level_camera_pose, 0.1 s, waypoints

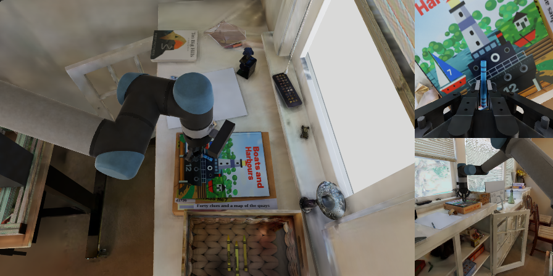R -27 699 309, 1 100 0, -49 0 -87, 7. Camera 800, -1 89 45, 100 1 0
R493675327501600500451500413007

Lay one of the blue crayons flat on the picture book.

R494678326500600500451500413000
